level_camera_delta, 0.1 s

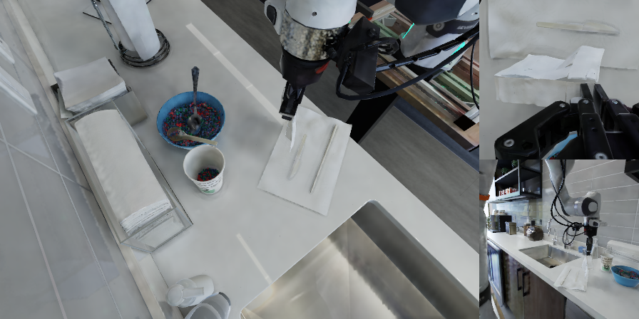R 101 408 313, 0 100 0, -33 0 -94, 9. Camera 739, 0 90 45, 100 0 0

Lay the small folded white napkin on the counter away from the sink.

R489500539500529499491
